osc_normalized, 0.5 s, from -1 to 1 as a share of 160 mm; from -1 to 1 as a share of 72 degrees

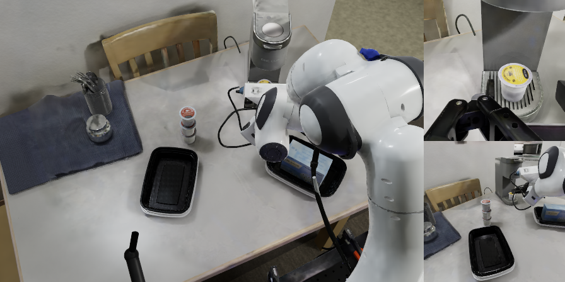R 663 -133 124, 79 -46 -40, -50 -87 0, 66. Camera -49 413 1159, 50 -25 -83, -45 -89 0

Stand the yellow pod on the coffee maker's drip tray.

done
